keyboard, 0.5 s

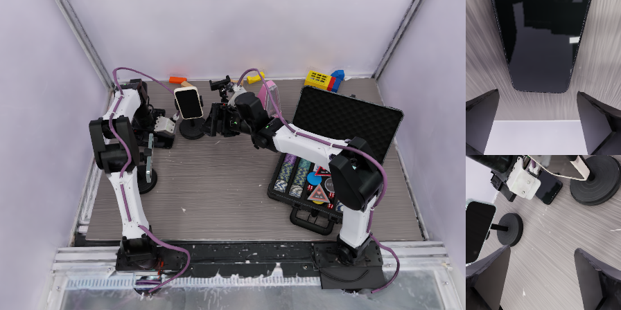R -92 769 542, -75 41 52, 65 59 47, 71. L -371 922 630, 0 100 4, -14 4 -99, 86. Camera 965, -3 87 50, 100 3 0

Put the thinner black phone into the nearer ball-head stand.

R> d29 r15 w42 i14 e10 l11 x1 L> a1 f1 s1
